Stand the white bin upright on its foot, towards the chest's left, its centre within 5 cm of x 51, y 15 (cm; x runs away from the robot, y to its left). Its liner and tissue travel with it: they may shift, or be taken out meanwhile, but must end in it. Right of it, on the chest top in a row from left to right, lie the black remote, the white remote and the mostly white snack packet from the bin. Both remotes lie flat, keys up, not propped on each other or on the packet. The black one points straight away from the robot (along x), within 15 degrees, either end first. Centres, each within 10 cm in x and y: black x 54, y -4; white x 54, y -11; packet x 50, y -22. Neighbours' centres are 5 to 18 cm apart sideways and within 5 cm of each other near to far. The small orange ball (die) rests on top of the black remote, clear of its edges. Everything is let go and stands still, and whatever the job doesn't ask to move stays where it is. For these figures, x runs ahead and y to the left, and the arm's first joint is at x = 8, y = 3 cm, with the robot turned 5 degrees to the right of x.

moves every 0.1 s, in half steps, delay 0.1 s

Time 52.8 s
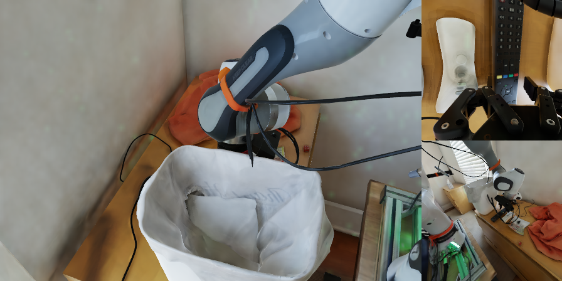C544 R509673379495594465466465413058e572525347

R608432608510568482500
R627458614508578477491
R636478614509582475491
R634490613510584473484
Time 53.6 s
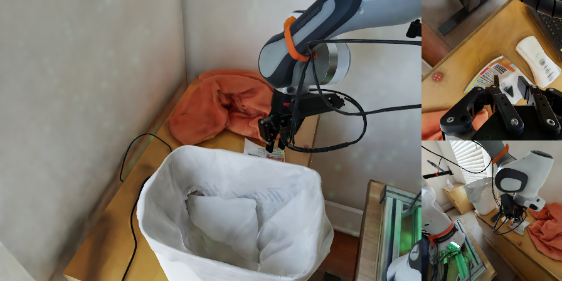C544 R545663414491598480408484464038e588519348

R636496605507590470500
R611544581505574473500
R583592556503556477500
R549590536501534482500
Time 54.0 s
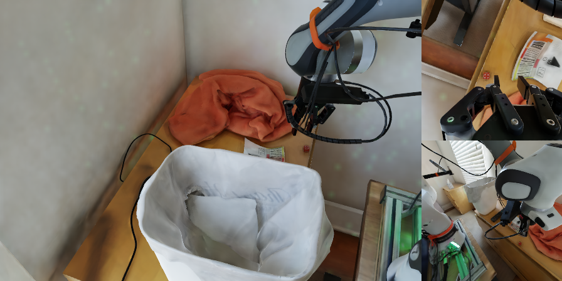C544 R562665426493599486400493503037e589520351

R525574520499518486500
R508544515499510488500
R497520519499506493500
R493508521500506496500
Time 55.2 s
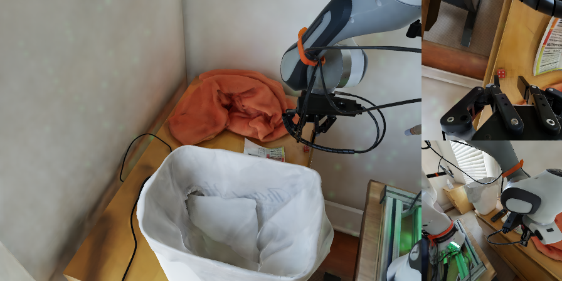C544 R565674429498599486401500511037e582524358

R501496498
R503496499
R503496499
R503496499
R503496499
R503496499
R503496499
R503496499
R503496499
R501496498
R502498496
hold
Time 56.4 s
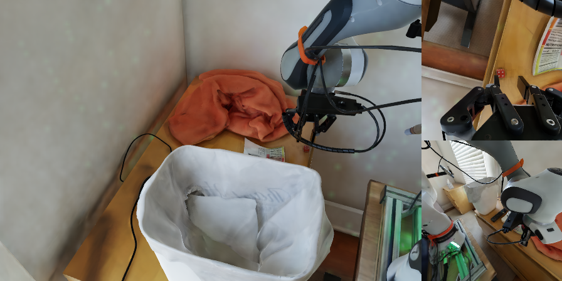C544 R565674429498599486401500511037e582524358

hold
R502500496
hold
R506514497
R512528495500498500500
R509538496
R507544499
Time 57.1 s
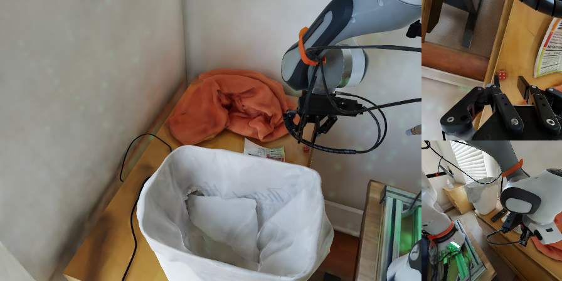C544 R567675427499599484401501510037e582525358

R503546504
R500544504
R498538508
R497530510
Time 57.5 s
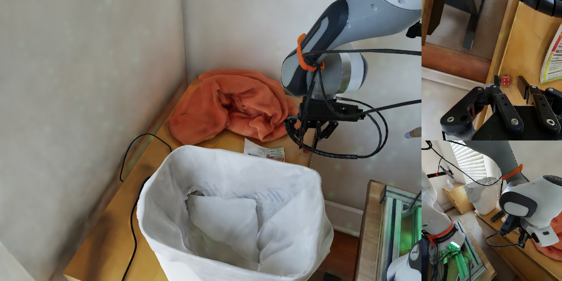C544 R567679426500599484401501510037e580526359

R498524512
R498520512
R495518513505500503462
R497516510504498502462
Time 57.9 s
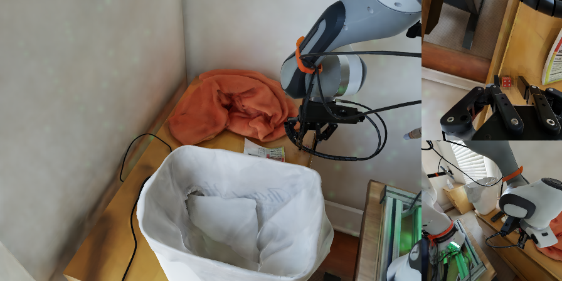C544 R567680427499599485401500510033e580526360

R499512506502498501467
R498506504502500501477
R500502504500500500486
R500502504500500500486
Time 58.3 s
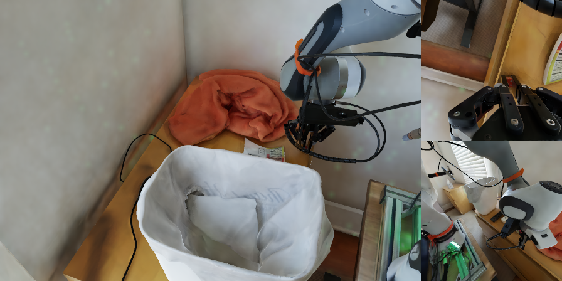C544 R567681427498599486400500510014e580527360

R498502504500500500486
R498502504
R498502504
R498502504
R498502504
R498502504
R498502504
R498504504
R498504504
R504454509
R509406514
R509406512
R504420500
R501448489
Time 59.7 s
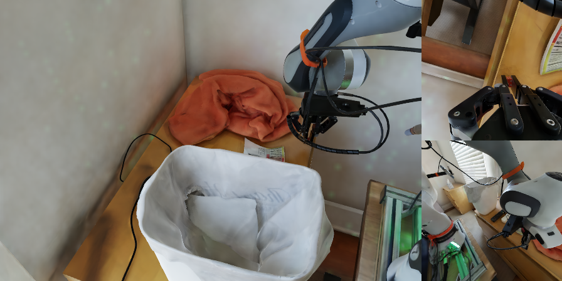C544 R568673431498599488400499509014e583524358

R501472482
R504484480496502495490
R504488480496502495490
R504488484
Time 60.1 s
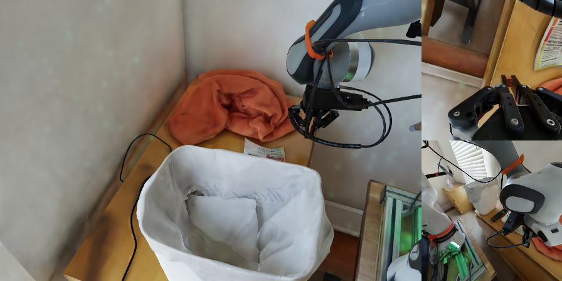C544 R568671430498599487400499509014e585523356

R501488489
R501490494
R501494498
hold
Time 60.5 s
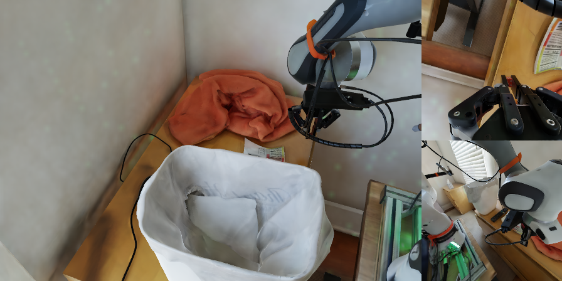C544 R568669429498599486400500510014e586522355

hold
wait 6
R483496486498500499490
R467490469496500500490
R434480437490502501490
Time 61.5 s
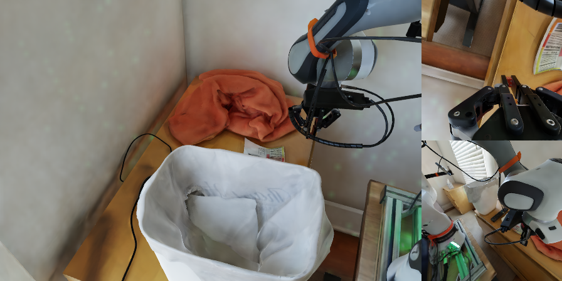C544 R567669427499599485400500510014e586521354

R408468409486504504490
R389458390484504505490
R385454381484504505490
R386454379484504505490
